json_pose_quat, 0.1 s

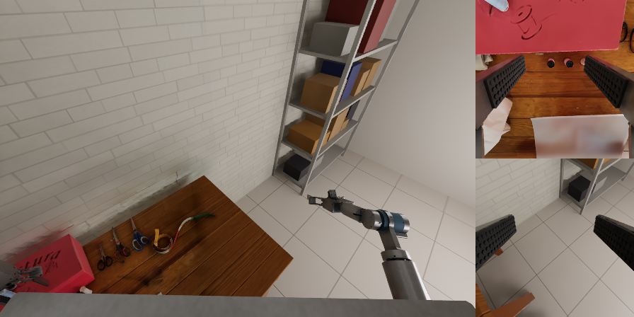R 628 -381 196, 74 3 -67, 3 -100 -1, 93. L 226 688 174, 6 5 -100, 69 -73 1, 74. Base. Camera 49 3 941, 75 0 -66, 1 -100 1
{"right": {"position": [0.628, -0.381, 0.196], "rotation": [0.010, -0.913, -0.013, -0.408], "gripper": 0.093}, "left": {"position": [0.226, 0.688, 0.174], "rotation": [0.011, -0.929, -0.368, -0.036], "gripper": 0.074}, "base": [0.000, 0.000, 0.000]}

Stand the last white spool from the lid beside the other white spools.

{"right": {"position": [0.628, -0.382, 0.197], "rotation": [0.010, -0.913, -0.012, -0.408]}, "left": {"position": [0.235, 0.694, 0.209], "rotation": [0.022, -0.930, -0.364, -0.054], "gripper": 0.093}}
